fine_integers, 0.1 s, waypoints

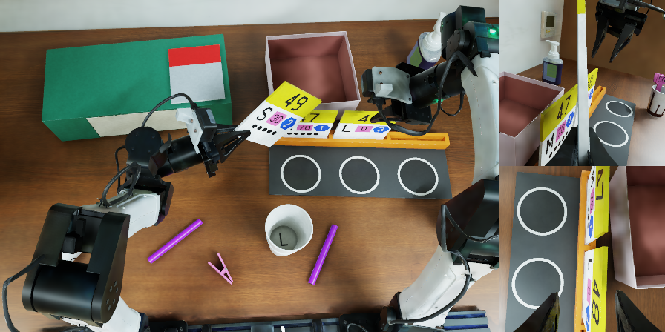R 394 -227 205, 12 49 -86, 99 -1 13, 35. L 356 27 205, 33 -95 2, -93 -32 17, 5. Camera 26 38 897, 35 -2 -93, -4 -100 1
39372,-22679,20506,-19596,-19995,-6565,3466,35565,2683,20477,14806,-8769,13376,500

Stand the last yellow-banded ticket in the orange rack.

37191,-19386,24224,-18035,-20431,-8332,3560,34717,1657,19253,13860,-10538,13850,0
